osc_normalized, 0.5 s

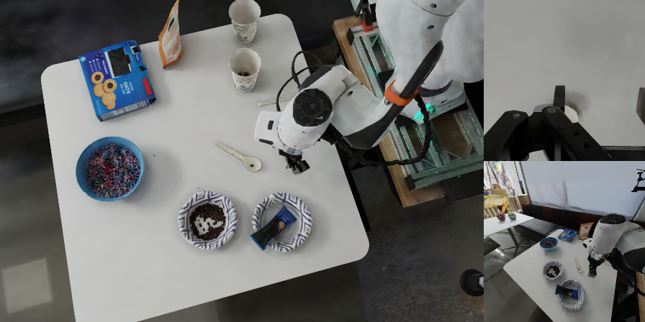R 404 97 85, 5 -8 -100, -28 96 -9, 59. Camera 590 391 1126, -7 -28 -96, -97 26 0

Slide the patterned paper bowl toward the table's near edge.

[0.094, 0.355, -0.002, 0.042, 0.008, 0.123, -0.33]
